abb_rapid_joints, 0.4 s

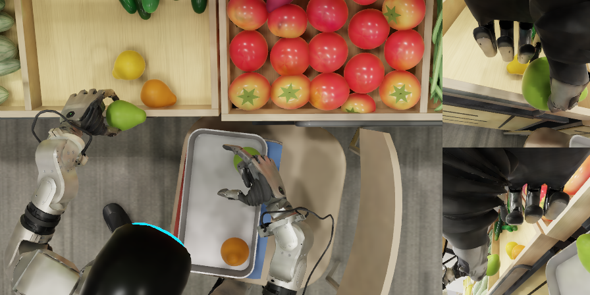R joints -26 -17 -1 0 -14 -17 40, 215 -26 373, -34 88 -32, -94 -32 11, 68, tips -16 -67 142, -15 -155 136, 5 -90 99, 16 -92 90, 31 -98 80. L joints -14 30 13 -27 43 34 -43, 222 220 337, -4 -52 -86, 82 47 -33, 54, tips -21 73 139, -19 142 134, -3 95 93, 11 99 86, 25 101 78. Camera 359 -71 1457, -10 7 -99, 39 -92 -10
T_ROB_R: MoveAbsJ [-26.0,-17.5,-1.5,0.5,-13.7,-16.7,40.3], vmax, fine, tool0;
T_ROB_R: g_MoveTo 68.0;
T_ROB_R: Set_thumb [-15.6,-67.4,142.4];
T_ROB_R: Set_index [-15.3,-155.0,136.4];
T_ROB_R: Set_middle [4.6,-90.3,98.5];
T_ROB_R: Set_ring [16.3,-92.4,90.3];
T_ROB_R: Set_little [31.3,-97.8,80.3];
T_ROB_L: MoveAbsJ [-14.3,30.3,13.1,-26.9,43.3,33.8,-43.0], vmax, fine, tool0;
T_ROB_L: g_MoveTo 53.8;
T_ROB_L: Set_thumb [-20.7,73.0,139.2];
T_ROB_L: Set_index [-19.3,141.9,134.4];
T_ROB_L: Set_middle [-3.0,95.3,92.9];
T_ROB_L: Set_ring [11.0,99.4,86.3];
T_ROB_L: Set_little [25.4,101.1,78.0];

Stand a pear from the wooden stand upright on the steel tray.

T_ROB_R: MoveAbsJ [-29.0,-19.7,-1.2,4.3,-13.6,-23.6,40.9], vmax, fine, tool0;
T_ROB_R: g_MoveTo 66.4;
T_ROB_R: Set_thumb [-15.4,-67.8,142.4];
T_ROB_R: Set_index [-15.3,-155.1,136.3];
T_ROB_R: Set_middle [4.6,-90.3,98.4];
T_ROB_L: MoveAbsJ [-12.1,28.9,14.6,-29.5,37.4,28.6,-43.5], vmax, fine, tool0;
T_ROB_L: g_MoveTo 48.0;
T_ROB_L: Set_thumb [-20.9,72.4,139.2];
T_ROB_L: Set_index [-19.5,142.6,134.3];
